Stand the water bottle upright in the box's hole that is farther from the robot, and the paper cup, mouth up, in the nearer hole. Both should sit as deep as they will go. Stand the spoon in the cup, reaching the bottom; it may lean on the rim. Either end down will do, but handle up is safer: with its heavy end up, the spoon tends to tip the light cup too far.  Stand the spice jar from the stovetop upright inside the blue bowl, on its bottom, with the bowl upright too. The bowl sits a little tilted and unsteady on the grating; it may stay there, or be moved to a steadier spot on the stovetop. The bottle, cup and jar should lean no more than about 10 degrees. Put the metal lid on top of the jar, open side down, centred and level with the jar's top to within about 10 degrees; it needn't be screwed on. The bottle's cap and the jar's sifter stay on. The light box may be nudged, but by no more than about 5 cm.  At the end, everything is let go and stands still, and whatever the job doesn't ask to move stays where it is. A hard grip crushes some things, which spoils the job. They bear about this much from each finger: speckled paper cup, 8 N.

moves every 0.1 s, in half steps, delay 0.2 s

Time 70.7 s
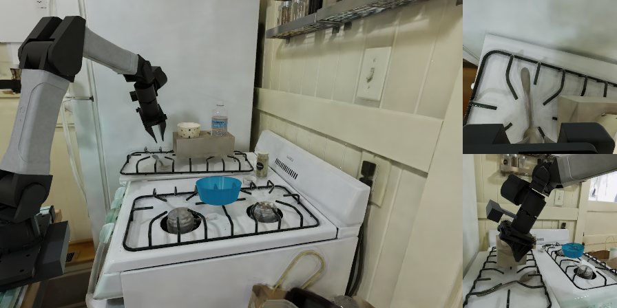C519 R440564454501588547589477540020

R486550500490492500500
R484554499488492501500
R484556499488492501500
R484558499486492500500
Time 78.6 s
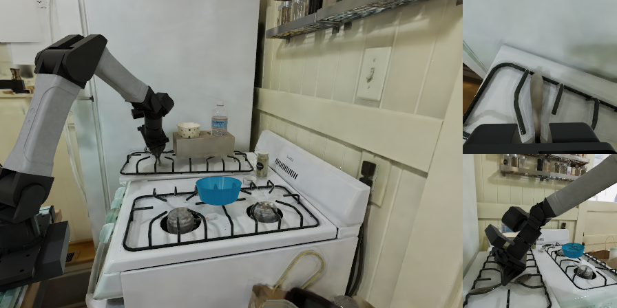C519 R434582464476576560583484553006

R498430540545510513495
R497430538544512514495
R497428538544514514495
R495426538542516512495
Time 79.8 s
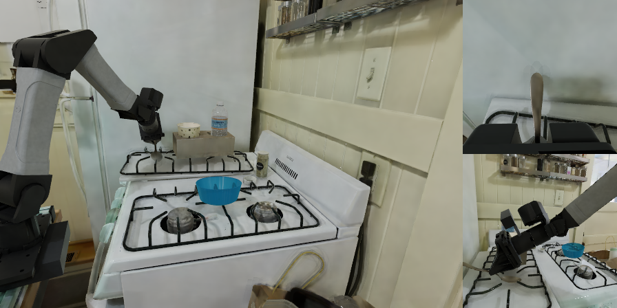C519 R430569472482543588595486526006

R544428472516530506495
R550436449511534509495
R553438436507536510495
R554444426505538511495
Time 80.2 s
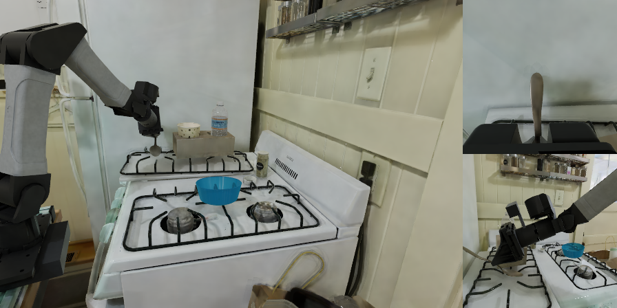C519 R432562469491537592599490514006

R537458448504528509495
R533462446501526509495
R531466440500526510495
R535466424499530513495
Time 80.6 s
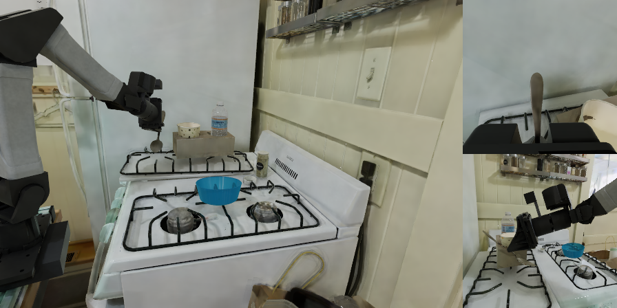C519 R439555460504534594600493499006

R545446413502534510495
R549434410505536511495
R541440426506530508495
R532452444505522504495
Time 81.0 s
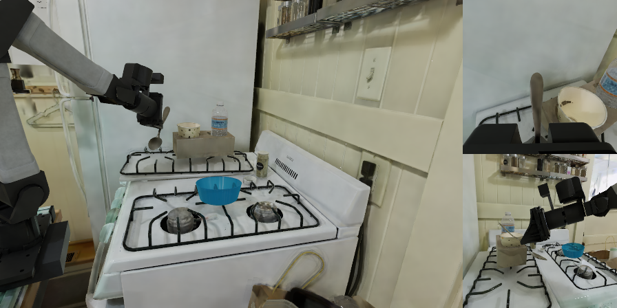C519 R444548450515534593599497485006

R514482468501512504495
R506504481496508505495
R504510488496504505495
R503508491497504502495
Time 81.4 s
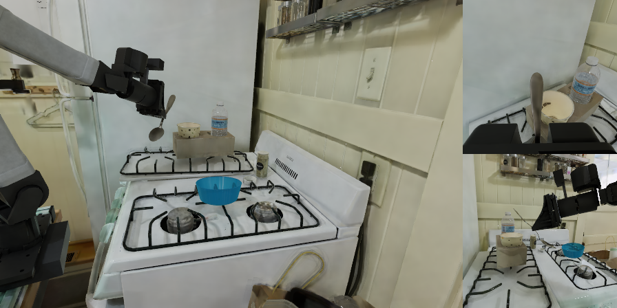C519 R448540442524529592597499475006

R504502492
R504500492
R503498493
R504496495
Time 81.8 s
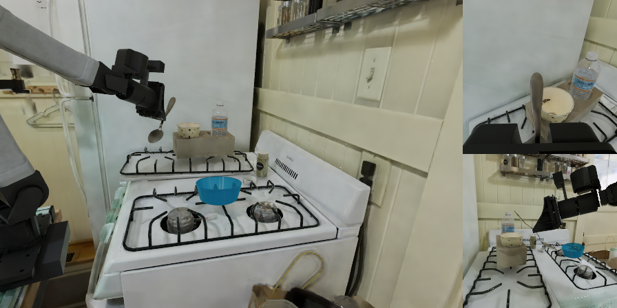C519 R448541442525531592597500474006

R502496496
R502496499
hold
hold
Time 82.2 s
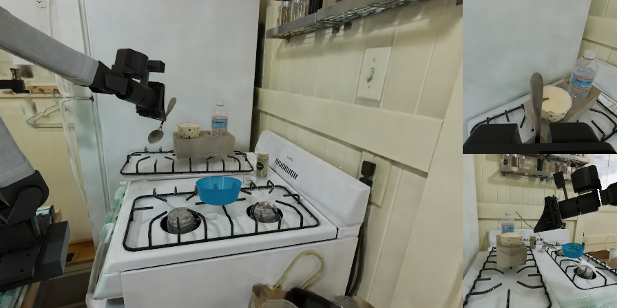C519 R449541441526531591596500473006

hold
R507482514506500501495
R515464529512502499495
R529436553521502495495
R544408574530504491495
R557386592537504487495
R562376596540506484495
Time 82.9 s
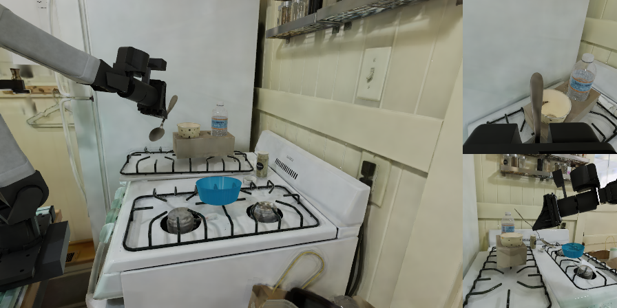C519 R450538444526529592596501472006

R559388596539506485495
R555408591534504486495
R542436571525502490495
R535460575520500491495
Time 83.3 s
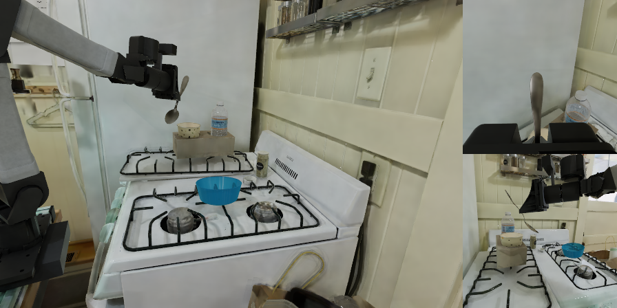C519 R460523458531511594595501469006

R535474583519498492495
R528478573517498493495
R526492562514500493495
R522498553514500493495
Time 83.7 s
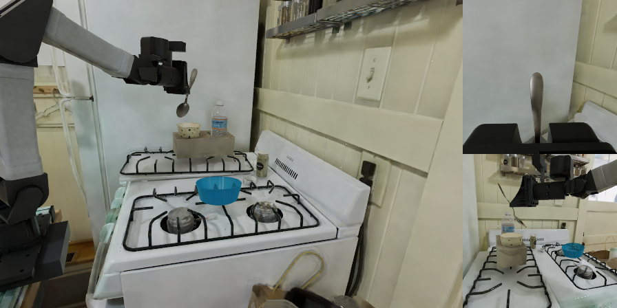C519 R466521468532506595595501468006

R515518543514500493495
R507542531511498495495
R499544520507498495495
R496556515
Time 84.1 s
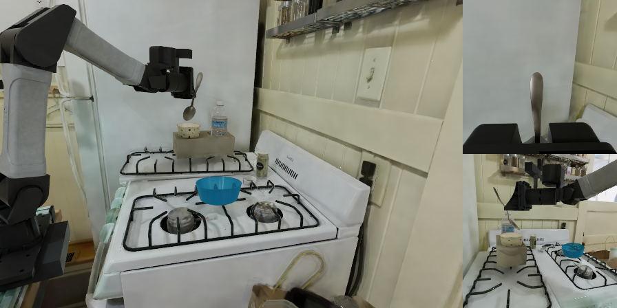C519 R469525472533503594595501467006

R496560515505498497495
R497562514507498495495
R497560514507496495495
R499540516507496495495
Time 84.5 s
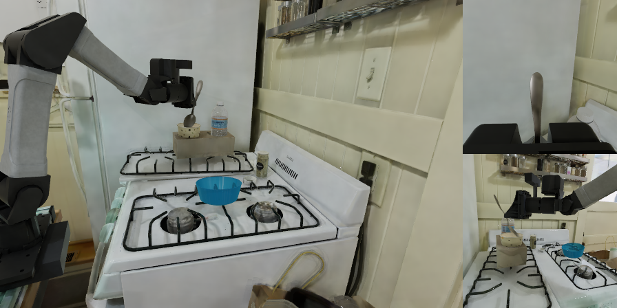C519 R469534472533503594595501467006

R499528513505496494495
R499518513507496493495
R498522511505496494495
R496530512504496495495
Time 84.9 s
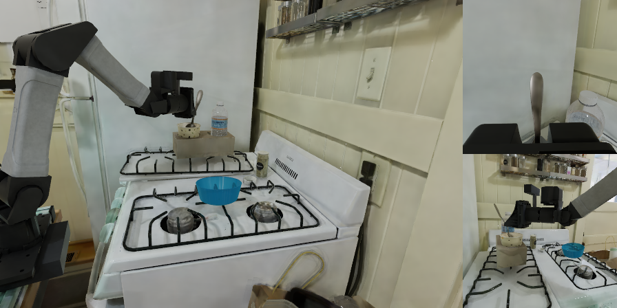C519 R469540472533502594595501467006

R495536511
R494534512499496498495
R495532511
R495528511
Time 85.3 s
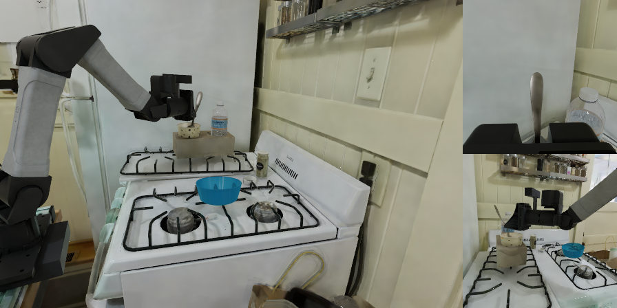C519 R469542472533502595595501467006

R495526511
R494524512
R494520512
R495516511
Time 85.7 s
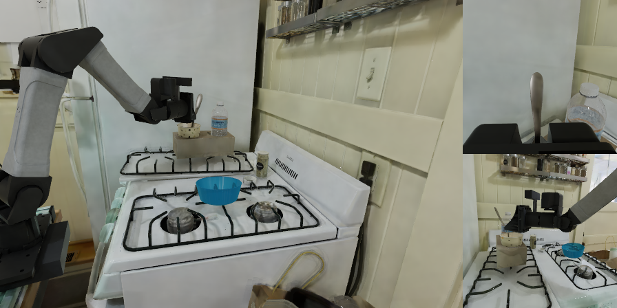C519 R469544472533502594595501467006

R495516511501496497517
R495516511499496498517
R495516511499496498516
R497512507
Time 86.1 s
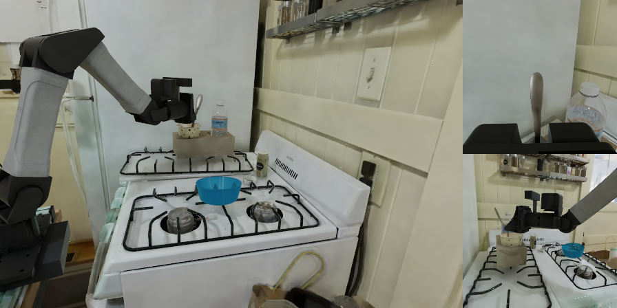C519 R469544472533502595595501467015

R498504504
R499498503
R499496503
hold
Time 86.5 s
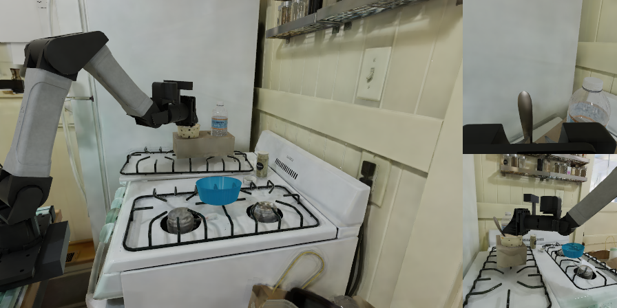C519 R469547472532502595595501468021

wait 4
R495494489
R490490478
R481486452
R476480427498498501500
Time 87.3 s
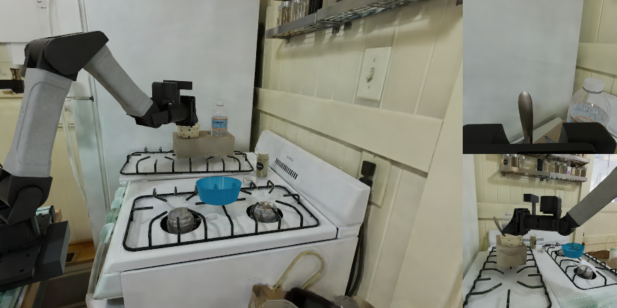C519 R469547472531502595595500469021

R472478410497500502500
R476478402495502503500
R488482426495504503500
R496500425486510505500
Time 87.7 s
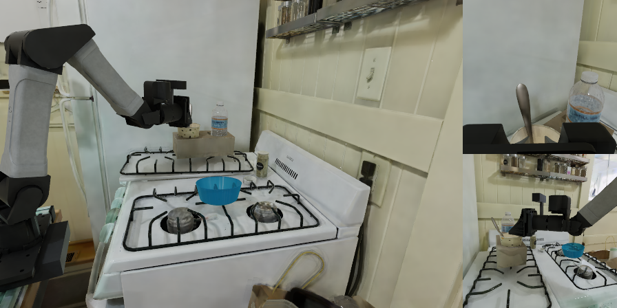C519 R464546463530504595595500470021

R503518420478516508500
R503528430478516508500
R514534425472522509500
R520540420469530512500
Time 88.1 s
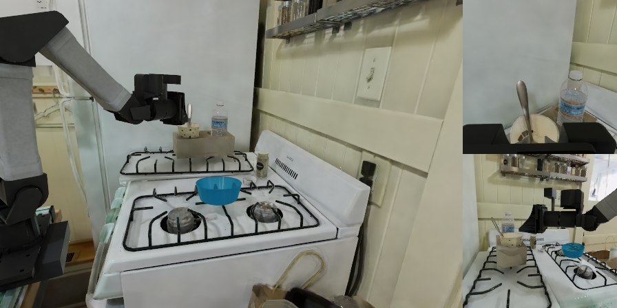C519 R463544452534508594594500466021

R527542409463536513500
R532536405460540513500
R534532406460540513500
R536530407460540513500
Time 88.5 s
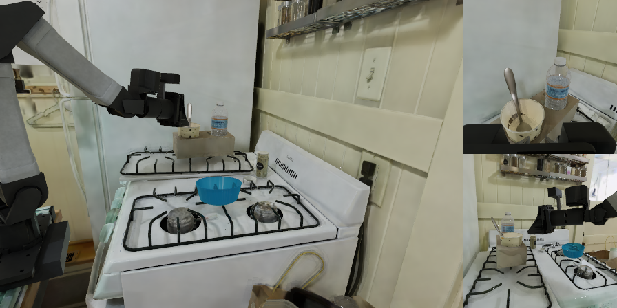C519 R465546445543519589590498457021

R534524408460540513505
R532520405462540512505
R529526405461540515500
R527532401461540515500
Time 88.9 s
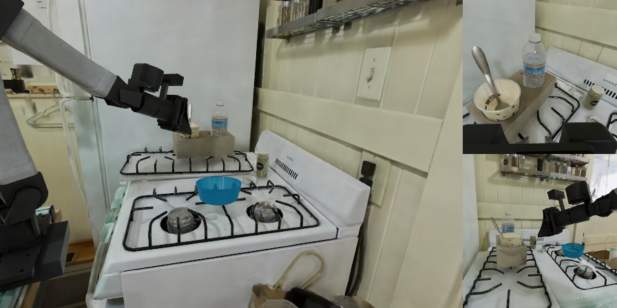C519 R470551433556538574581493442025

R525538402460542516500
R523542404459542518500
R523540404461542517500
R523540404461542517500
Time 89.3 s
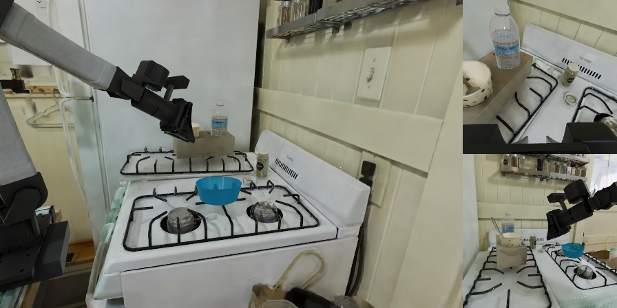C519 R474554424563551558573487432025

R521542400459542518500
R519536404461540517500
R512524426470530513500
R508520431474528511500
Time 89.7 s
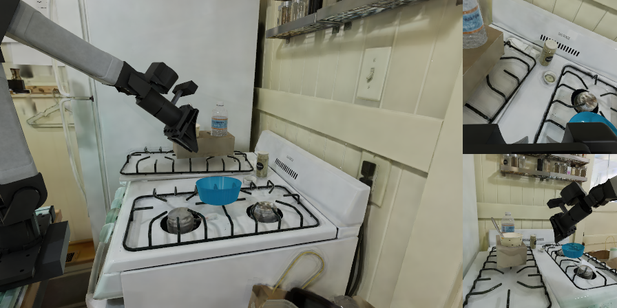C519 R478559413568564537562479424025

R504518436475526510500
R507516439477526509500
R505510451482520505500
R505508455485518503505
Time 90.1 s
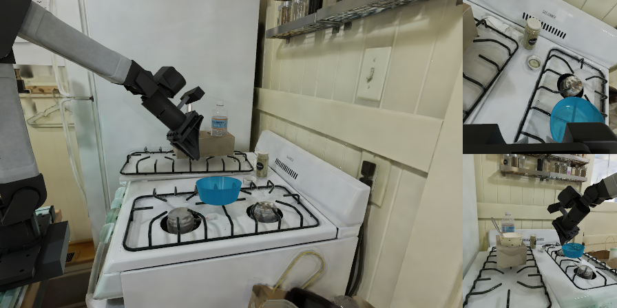C519 R480562406568570522555472421025

R506504459488518504505
R510504462488518504500
R510504462488518504500
R508504465488516504500
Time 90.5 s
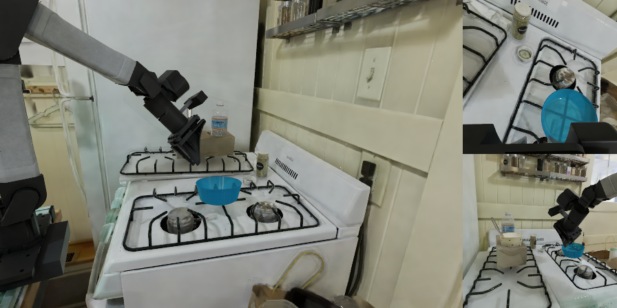C519 R481564402567573513551467420029

R507502468491514504500
R511502473492514503500
R508498477494512502500
R504498481496512501500
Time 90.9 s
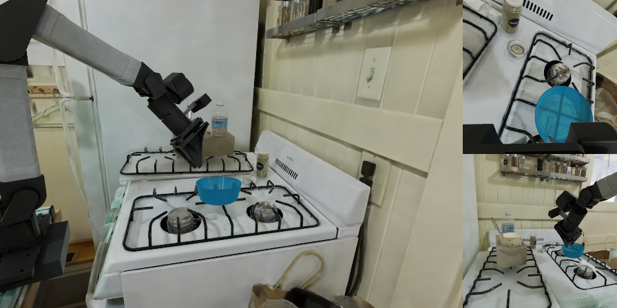C519 R482565399566574507548465420029

R500496483497510499500
R500496483497510499500
R499496484498508501500
R499496484498508501500
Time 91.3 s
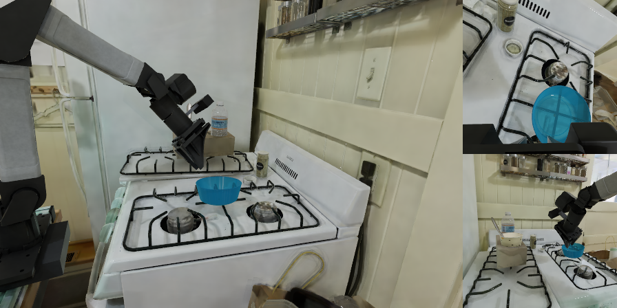C519 R483565399566575505547464419029

R500496486498506501500
R500496490
R501494494
R502496499
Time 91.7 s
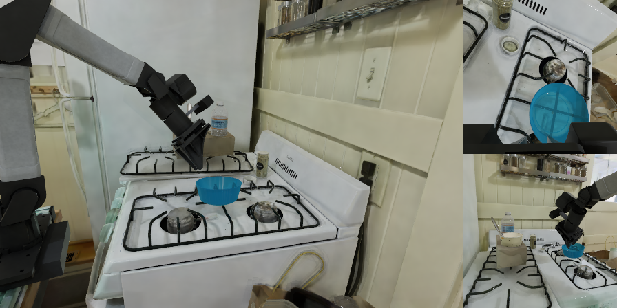C519 R483565397566575503545463419029

R501496502
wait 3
R514500513502500496500
R526502523504500495500
R541516538505500494500
R549530546504498495500
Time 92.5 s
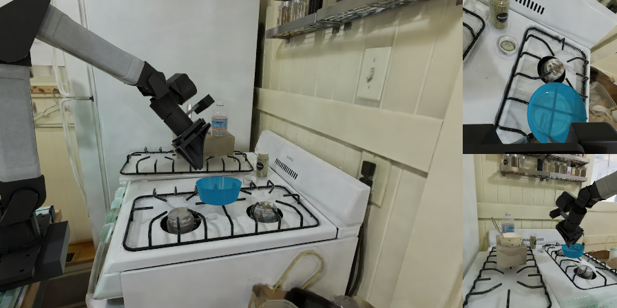C519 R484564397566575502544463418029

R541532538
R537534525
R533530516
R532526514503498493500
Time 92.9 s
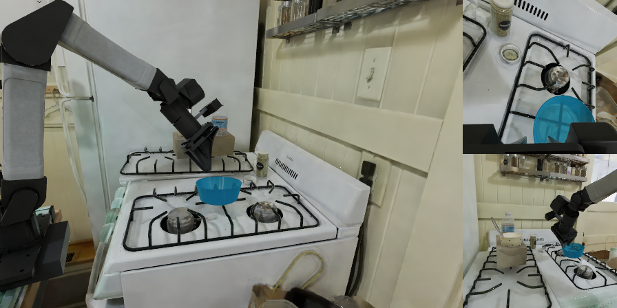C519 R489569402567575502544463418029

R524528510
R516530509501496497500
R509532503
R505538497
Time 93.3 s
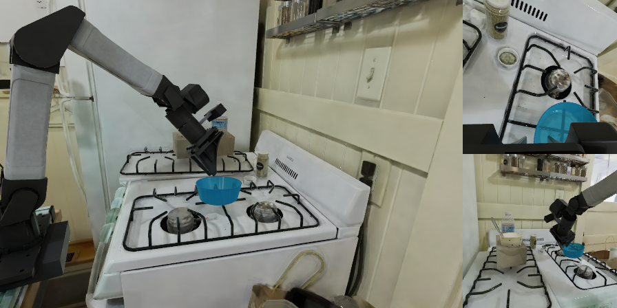C519 R493571403569573503542464417029

R500540493495496503500
R496542491495496506500
R493542490495496506500
R493542490495496506500
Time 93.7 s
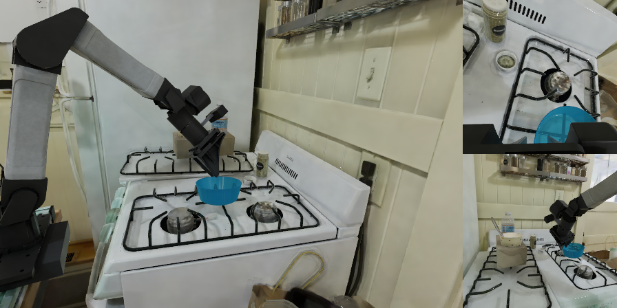C519 R494573403569572503541464416029

R493538493495494506500
R493534497495494506500
R494530499496494505500
R493528500496494505500
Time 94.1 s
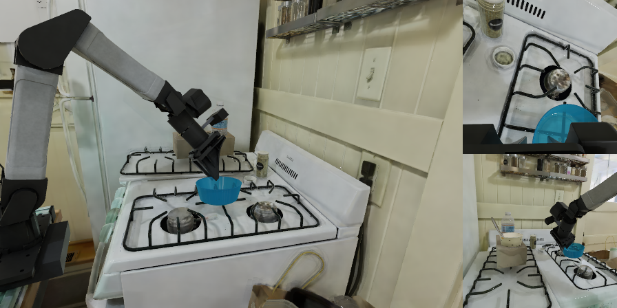C519 R494574402568573502541463417029

R493528500498494504500
R493526500498494504500
R493526500496494505500
R496516501
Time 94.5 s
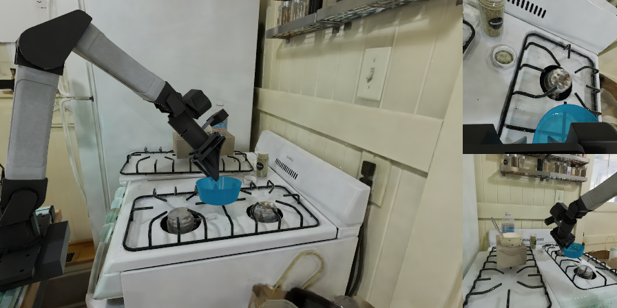C519 R493576401568573502542463417029

R499506503
hold
hold
hold
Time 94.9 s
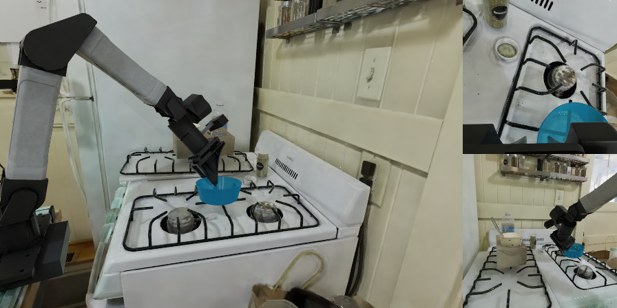C519 R493578401567575502544463419029

hold
hold
R499498498500502500471
R499498498500502500471
R499500498500502500483
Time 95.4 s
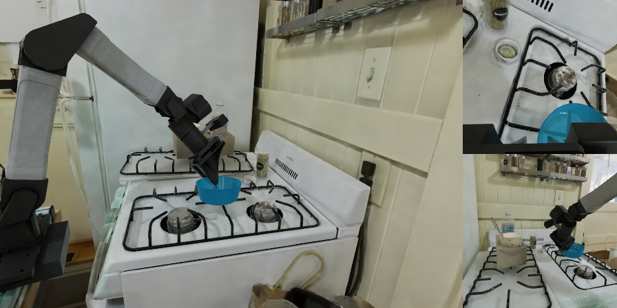C519 R493578402567575502544463419023

hold
hold
hold
R492490498504500502498
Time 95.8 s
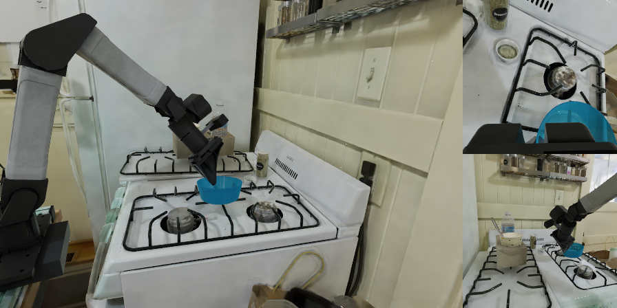C519 R493578402567575502544463419002

R484480499506498505498
R477460494515500507498
R470442489522502507498
R451442483522502504498
R438452480521502502498
R422474476516500501498
R424490475511502502498
